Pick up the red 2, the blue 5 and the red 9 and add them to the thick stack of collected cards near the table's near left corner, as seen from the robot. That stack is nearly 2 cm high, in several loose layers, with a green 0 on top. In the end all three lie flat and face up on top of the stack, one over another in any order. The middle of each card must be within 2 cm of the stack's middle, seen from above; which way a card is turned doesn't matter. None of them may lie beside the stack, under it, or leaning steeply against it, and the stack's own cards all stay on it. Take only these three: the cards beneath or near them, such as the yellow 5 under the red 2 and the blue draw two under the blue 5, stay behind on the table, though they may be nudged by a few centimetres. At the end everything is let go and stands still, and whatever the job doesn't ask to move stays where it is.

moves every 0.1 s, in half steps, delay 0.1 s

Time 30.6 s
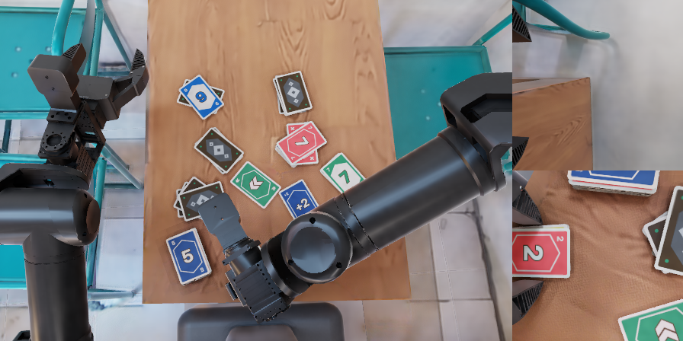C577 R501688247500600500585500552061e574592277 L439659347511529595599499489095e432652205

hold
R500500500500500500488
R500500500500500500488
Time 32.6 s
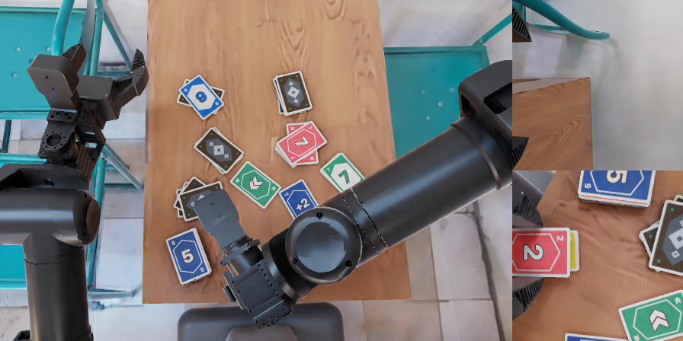C577 R501679247500600500585500552053e576588277 L439659347511529595599499489095e432652205

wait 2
R488498503
R476494506500504500500
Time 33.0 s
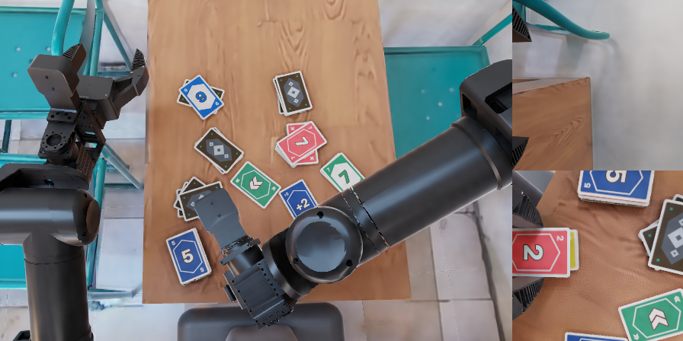C577 R501679247500600500585500552053e575588278 L439659347511529595599499489095e432652205

R457492511500506500500
R447492512500508500500
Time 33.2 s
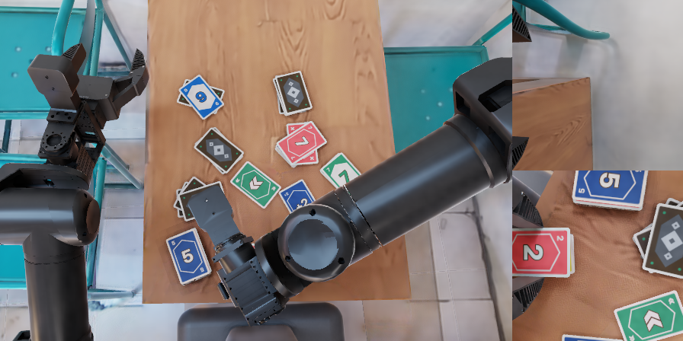C577 R498678248500600500586500551053e573588278 L439659347511529595599499489095e432652205

R437494516500508502500
R435496514500508502500
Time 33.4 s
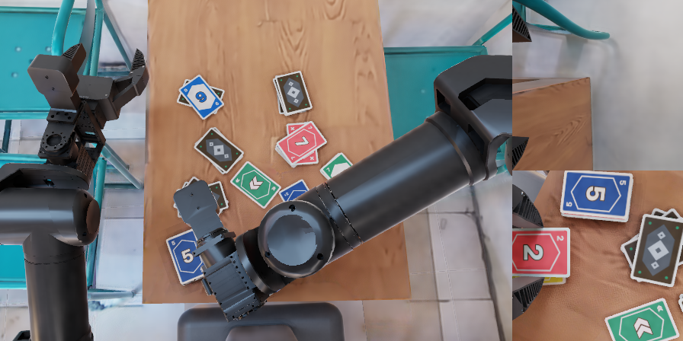C577 R493677249500600500588500548053e568589279 L439659347511529595599499489095e432652205

R433498516500510500500
R435502514500510500500
